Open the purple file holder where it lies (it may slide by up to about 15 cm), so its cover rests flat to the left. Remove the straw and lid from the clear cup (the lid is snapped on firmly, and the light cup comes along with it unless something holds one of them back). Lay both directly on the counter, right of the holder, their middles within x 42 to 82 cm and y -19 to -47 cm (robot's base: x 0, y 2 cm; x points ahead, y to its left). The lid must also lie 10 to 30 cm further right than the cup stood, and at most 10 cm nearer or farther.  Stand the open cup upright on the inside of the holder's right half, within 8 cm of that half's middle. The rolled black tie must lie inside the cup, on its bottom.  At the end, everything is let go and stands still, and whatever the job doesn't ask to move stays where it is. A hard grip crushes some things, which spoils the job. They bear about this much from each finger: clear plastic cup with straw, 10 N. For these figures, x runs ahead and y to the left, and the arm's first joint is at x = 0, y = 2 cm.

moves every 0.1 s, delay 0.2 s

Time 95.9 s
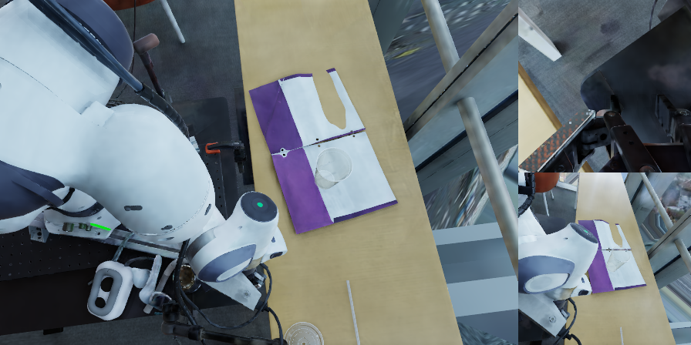C571 R483726253481592464412500547025e449563289

R494490499509508518479
R494491502514510525488
R497494504518511527500
R498498505520511528500
R499505505521512529500
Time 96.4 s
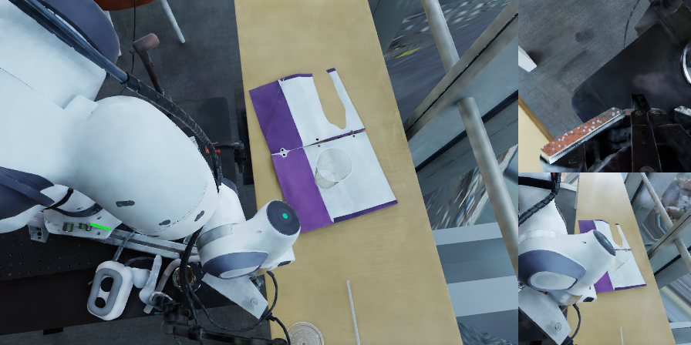C571 R480720253459587474420479556000e449564288

R499511507520512528500
R499515509520512527500
R498519514518510523500
R497520517516509520500
R498519517513507514500
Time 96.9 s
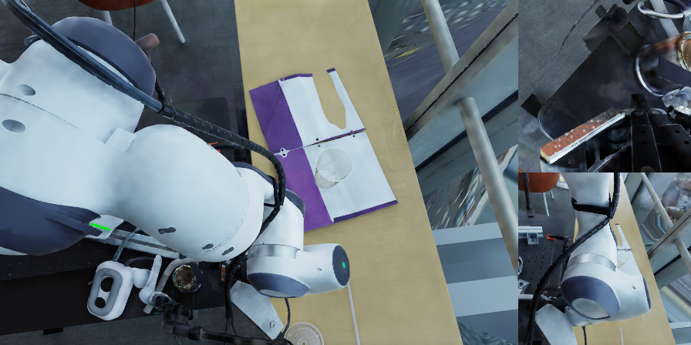C571 R475717254429570497443444560000e456571283

R500516515511506510500
R503513511509504506500
R505510508508503503500
R505508506507502501500
R505508506506502501500
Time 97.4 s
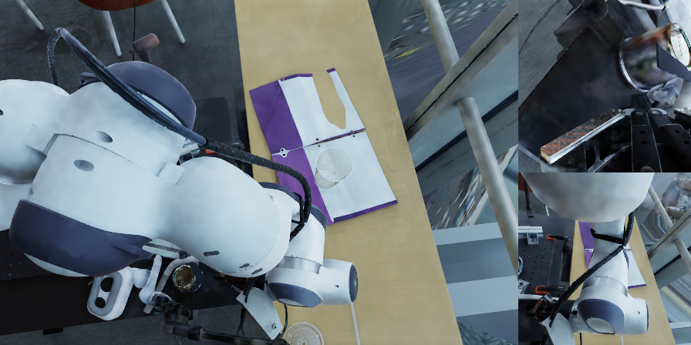C571 R473720257420560506455433559000e463580279

R505508506506502500500
R505508506505502500500
R504508505504502500500
R502507503503501500500
R501504501
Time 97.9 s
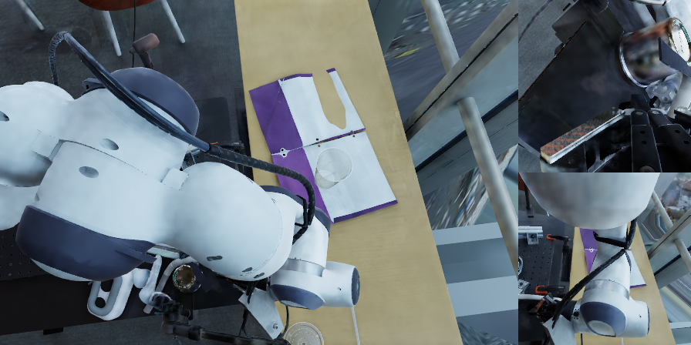C571 R474721259420559509455431557000e464582278

hold
hold
R500498500
R500498501
R499498500
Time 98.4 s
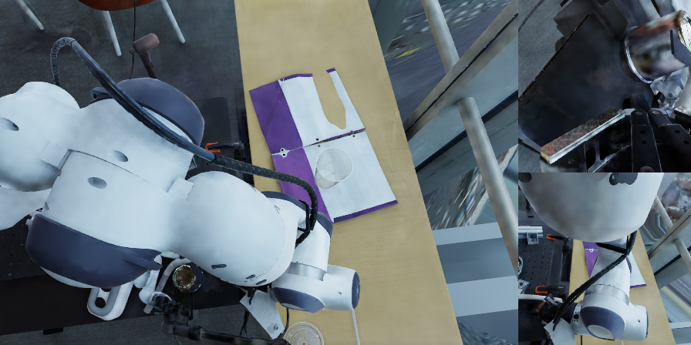C571 R475722259420559511456430556000e465583277

R499498500
R499498500
R499498500
R499498500
R499498500
R499498500
R499498500
R499498500
R498499500
R498499501
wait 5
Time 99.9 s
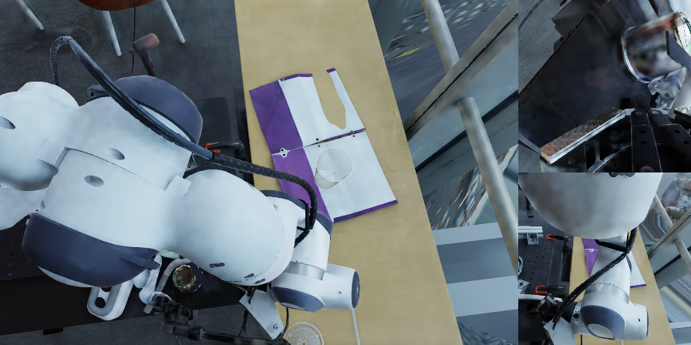C571 R474721259420559510456430556000e464583277

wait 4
R499501500
R497502502
R493503505500502500500
R490503508
R491505509
R492506508499503499500
R496507506
R498507504
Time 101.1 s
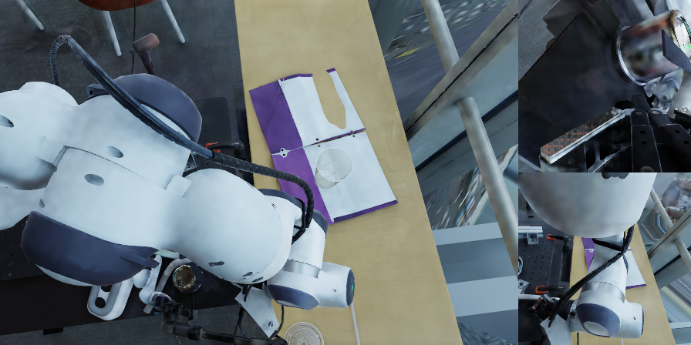C571 R471722261419558511457429556000e464582278

R500508503
R500509502
R501508502
R501508502
R501508501
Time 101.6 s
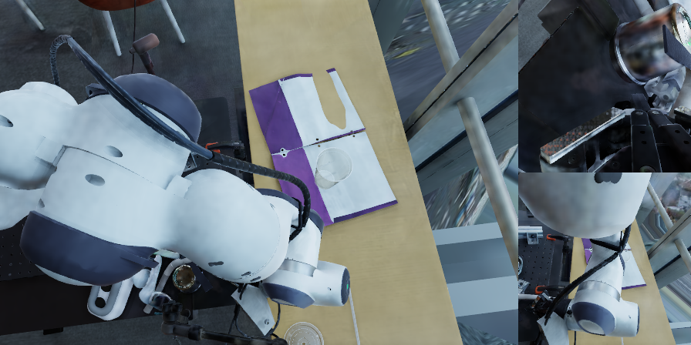C571 R470723262420558512457429557000e464582278

R502507501
R502507501
R502507501
R502507501
R501506501
R501505501
R501504500
R501504500
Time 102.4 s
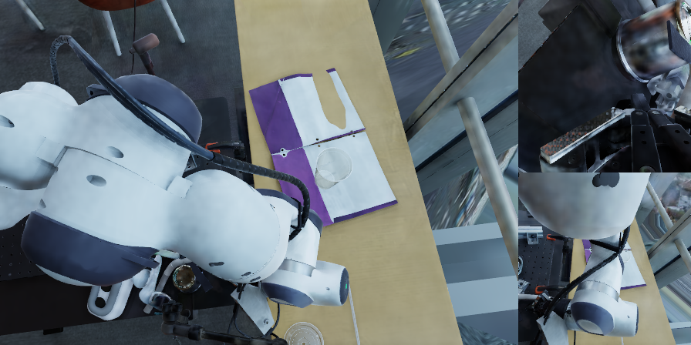C571 R470724262420559512457430557000e464583278

R503504499500499500500
R505504498
R509504495500497500500
R513504493500495500500
R518504490500494500500
R521504487500492500500
R522504485501491500500
R522504484501491500500
R522504483501491500500
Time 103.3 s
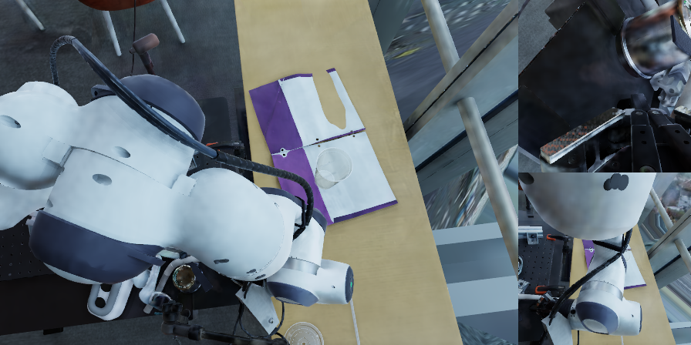C571 R473724261420559510456430557000e465584278

R522504482501491500500
R519504483501491500500
R516504484501492500500
R512504487501493500500
R510504488501494500500
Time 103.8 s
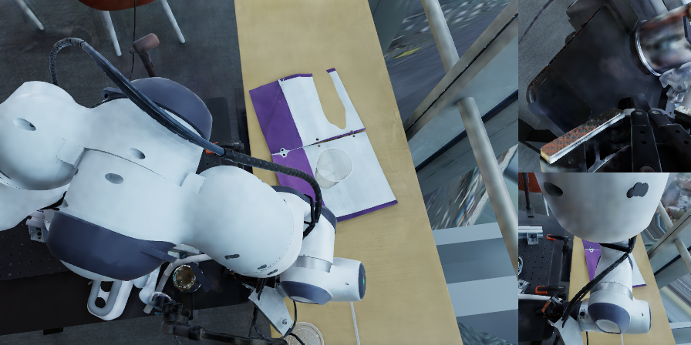C571 R478724259419559506453430554000e467586279

R507505489501495500500
R505504491501495501500
R503502491501495501500
R503499492501495501500
R503496493501496500500
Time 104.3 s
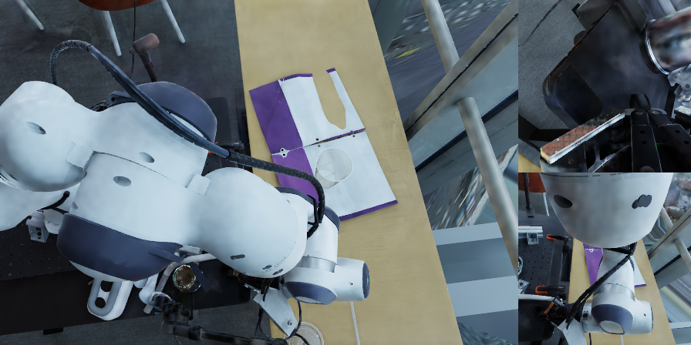C571 R480726258419559504452430553000e468588279

R502495496
R500495498
R498495500
R497496501
R497496502
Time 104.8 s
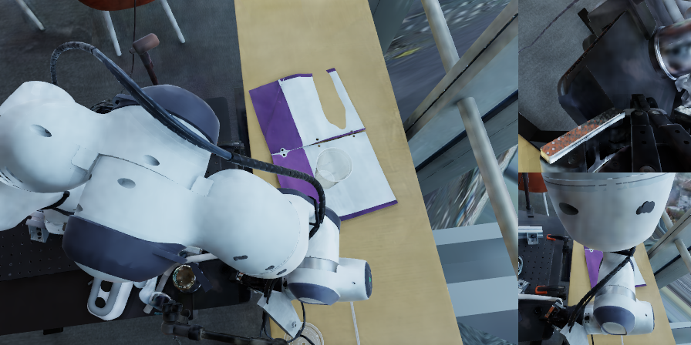C571 R482726256420559502449430551000e469589279

R498496501
R499497501
R499497501
R499497501
R499498501
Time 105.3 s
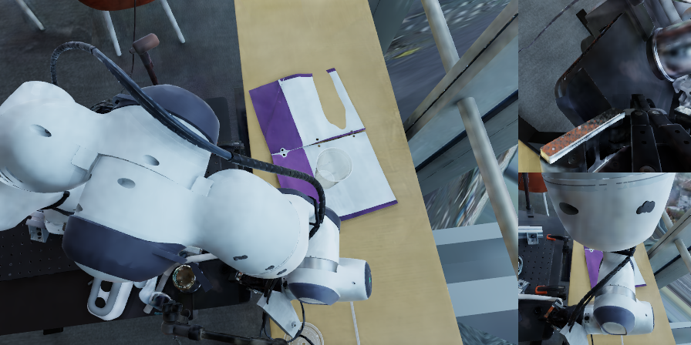C571 R481726256419559502450430551000e469589279

R499499501
R499500502
R498500502
hold
hold
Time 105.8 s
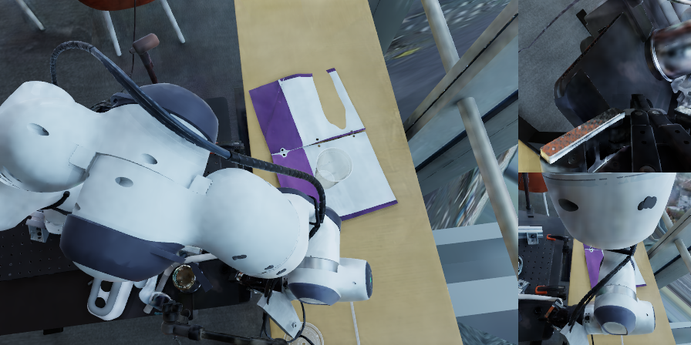C571 R481725256419559502450430551000e468588279

hold
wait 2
R502500500497503500500
R503499500494506500500
R505496502488513499538
R506494503483519499538
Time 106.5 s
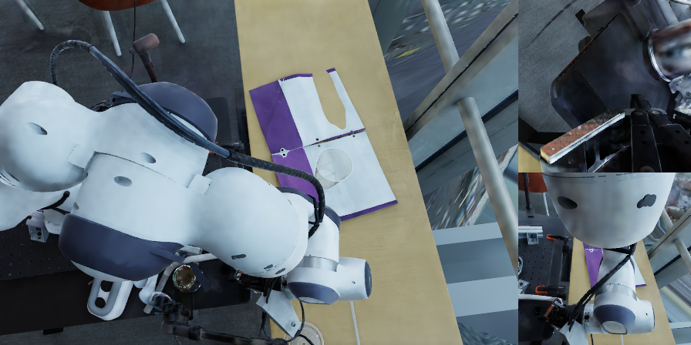C571 R481725256419559502451430552000e468588279

R505495504479524498536
R504496504476527498527
R502499505474528498518
R501502506473529497509
R499503507473529497500
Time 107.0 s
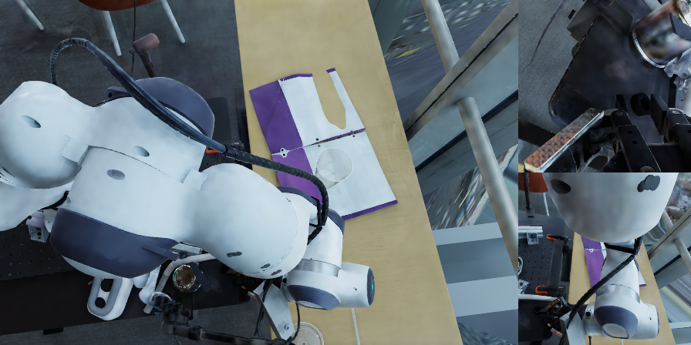C571 R482723257422562508469450580037e467585280

R499503507473529497500
R498502507473529497500
R499502506473529497500
R499502505478524497500
R500501504483519497500
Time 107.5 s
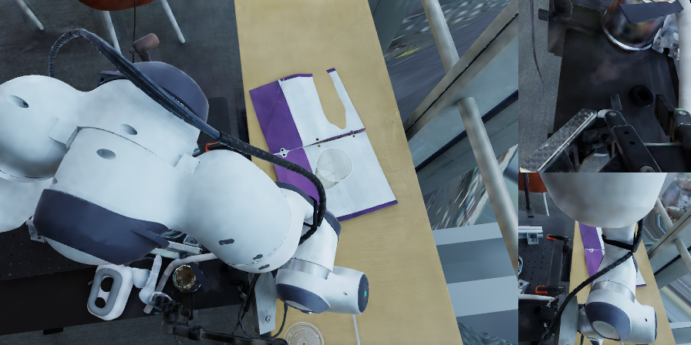C571 R482724259427567512495477597037e466582283

R500501503489513498500
R501502502493509498500
R502502501496506499500
R502503501497504499500
R503503500497504499500
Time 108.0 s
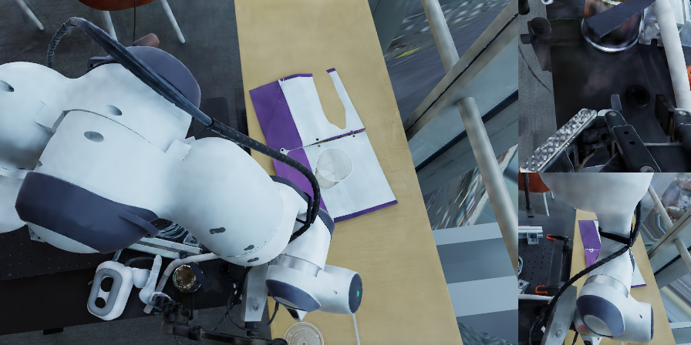C571 R481723260430570513508489599037e464579285

R503503500497503499500
R502502500498503499500
R501502500
hold
hold
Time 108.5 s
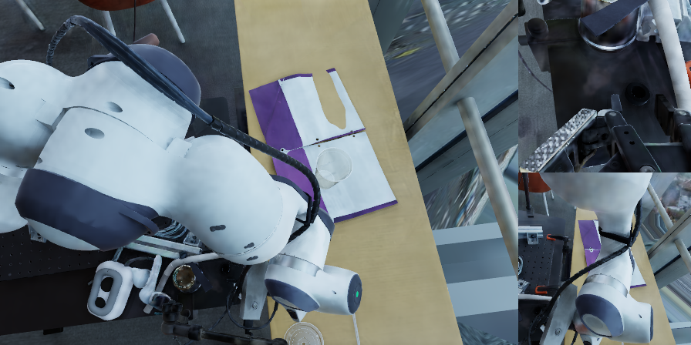C571 R481724260431571514511491599037e464579285

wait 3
R499501501
R498502501500501499500
R495504503501503498500
R491505503501505498500
R489504503501506497500
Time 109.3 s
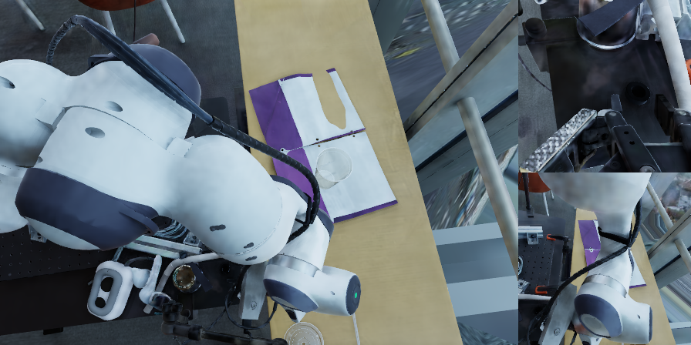C571 R481725260432572515512491599037e464579285

R488503503501506497500
R488501503501505498500
R489499503501503498500
R492497503
R494497503
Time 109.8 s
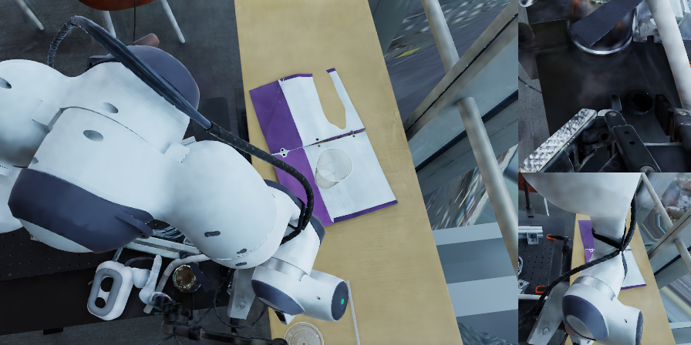C571 R477727261435573519518491598037e463578285

R497496502
R498497501
R499497500
R500497500
R500497500
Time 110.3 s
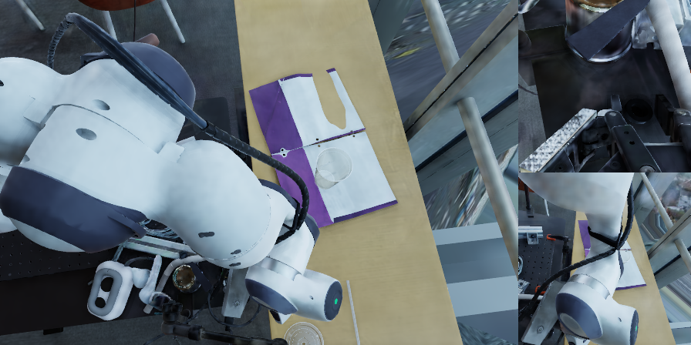C571 R475727262435574519518491598037e462577284

R500497500
R500497500
hold
hold
hold
hold
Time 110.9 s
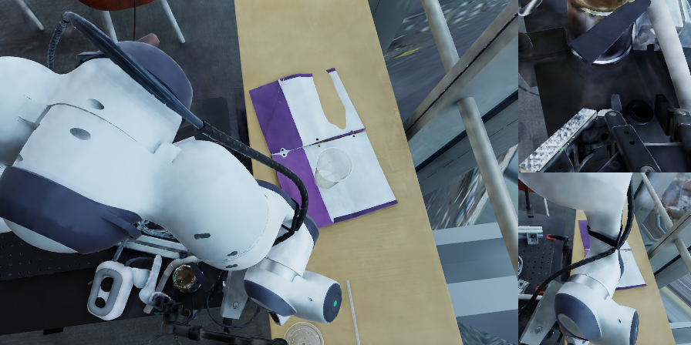C571 R475726261436574520519490598037e462577284

hold
hold
hold
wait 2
R500501499500500500462
R500501499500500500462
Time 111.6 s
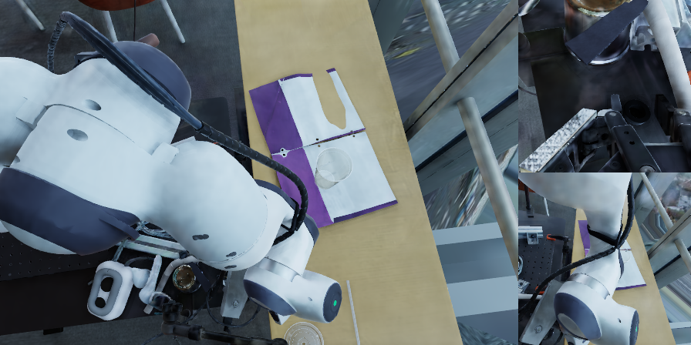C571 R475726262436574520519490598037e461576284

R500501499500500500465
R500501499500499500474
R500501499500499500475
R500501499500499500476
R500501499500499500476
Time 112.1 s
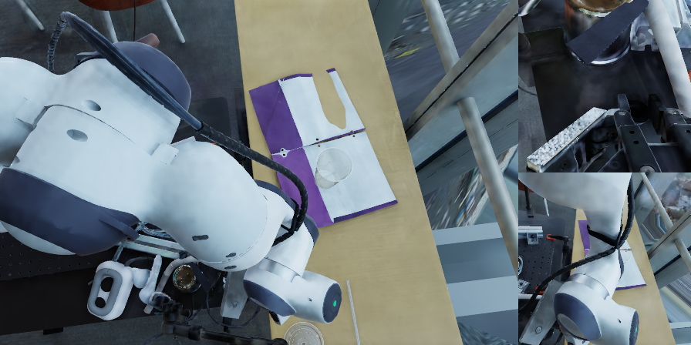C571 R475726262436574520519489598024e461576284

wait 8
R502498498497498500490
R504496498493497500490
R509489497485493500490
R513483496478490499490
R516475499474489497490
R517469504473489496490
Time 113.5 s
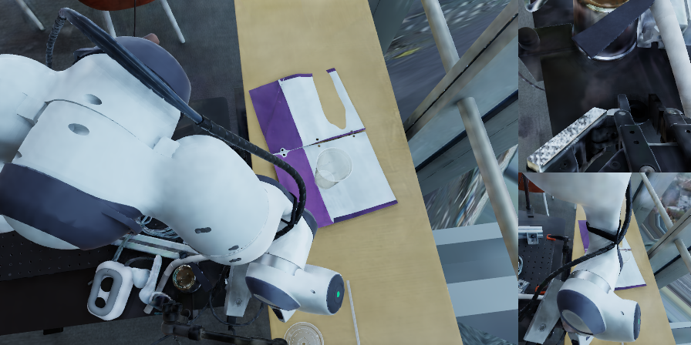C571 R479725259435576504509502600024e460574289

R521459517482492492490
R525451527491495489490
R528445534499498486490
R529441535502499485490
R530443539504499484490
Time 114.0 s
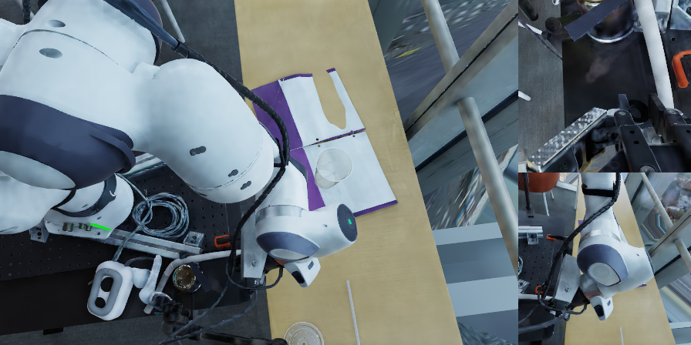C571 R489715266443581484497518598024e454567298

R530447544505499485490
R535453551506499484490
R540458556507499482490
R547465560508498481490
R552470561508498480490
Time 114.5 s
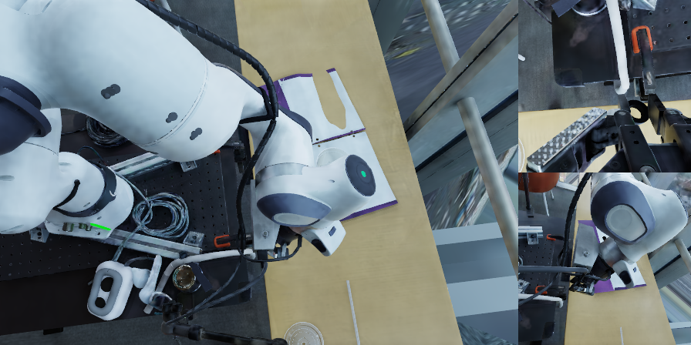C571 R504697281463592486494513599024e440557301

R555474561509498480490
R558477561509497480490
R558481558509497481490
R558484555508497482490
R555493551506498488490
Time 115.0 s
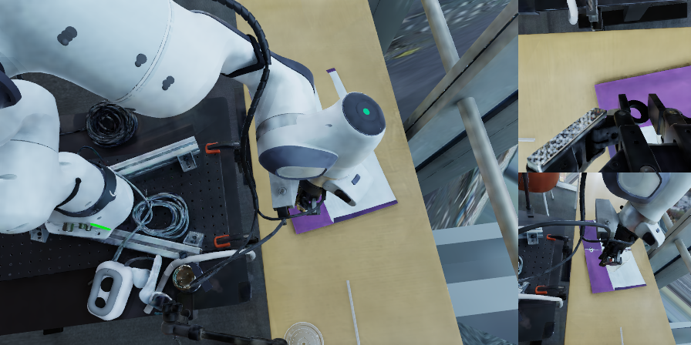C571 R525687304490599494489505599024e435554304

R554501548504500494490
R545508538503501499490
R538513530502503501490
R525512519502504502490
R515508511502504502490
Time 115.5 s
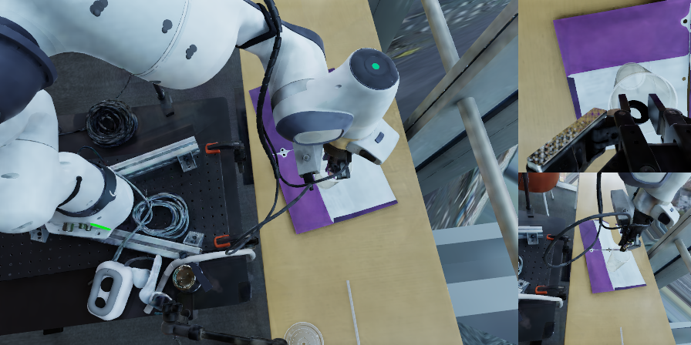C571 R542685320502600498485502599024e439556307

R507504507502504502490
R504501505502504502490
R502500505502504502490
R501500505502504502490
R500500504501503503490
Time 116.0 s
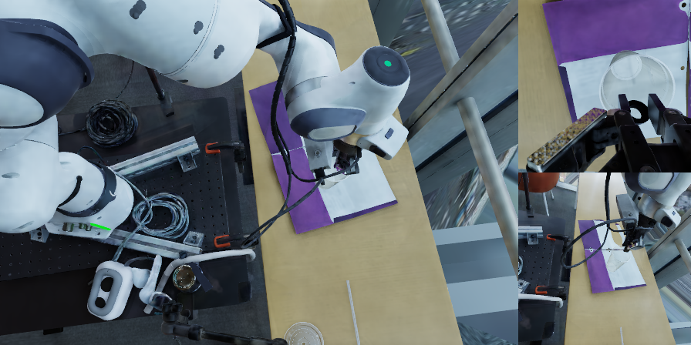C571 R545687322502600499486501599024e444559309

R499501503501502502490
R500501502
hold
hold
hold
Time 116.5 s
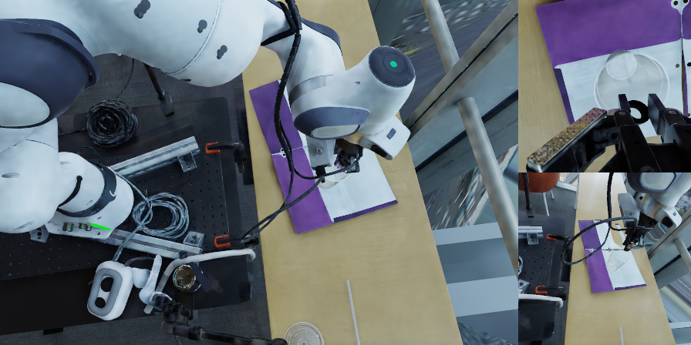C571 R545687323500600500488500599024e444560309

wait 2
R499506500
R498512500
R497525501
R498536502
R499542502
R500544501
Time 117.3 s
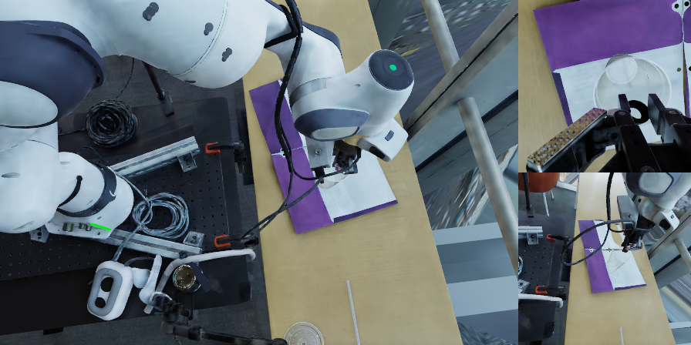C571 R544692323498600500489500599024e447561310

R501537500
R502528500
R502515501
R503506501
R503501501500499498514
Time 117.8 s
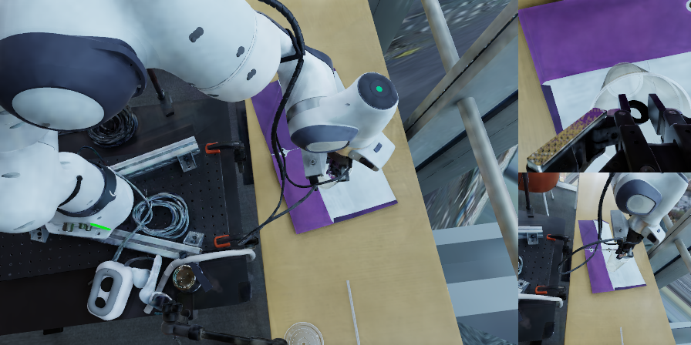C571 R544705323498600500489500599024e453566311

R503499501500499498510
R503500501500499498510
R502500501
R502500500
hold
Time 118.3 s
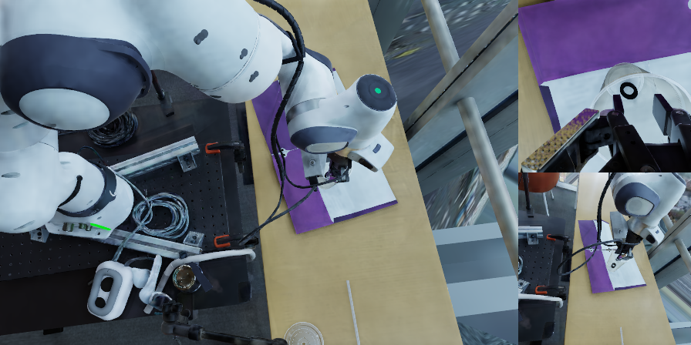C571 R544705323498600500489500599034e453566312

hold
hold
R498501500
R498501500
hold
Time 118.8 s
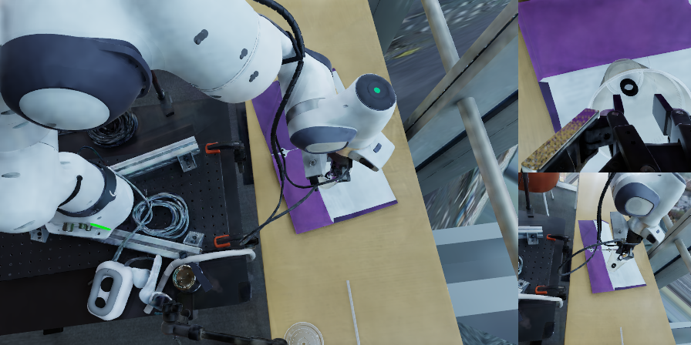C571 R545705323499600500489500599034e453566312

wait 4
R500493499
R500486499
R500470499
R499455499
R497434499
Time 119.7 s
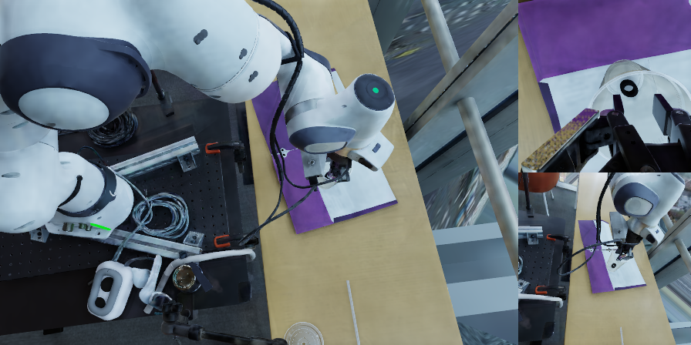C571 R545704324500600500488500599034e451565311

R495418499
R494422498500501501540
R494433498500501501540
R493459497499501502540
R493480497499501503540
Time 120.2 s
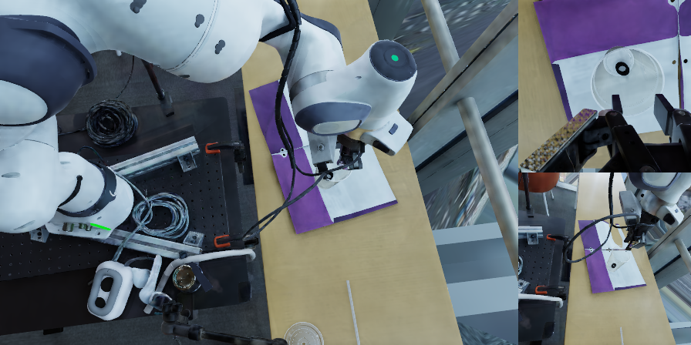C571 R546680324502600501488499599045e443559309

R495494497499501503534
R496499497499501503525
R497499497499501503516
R497499497499501502507
R499499498
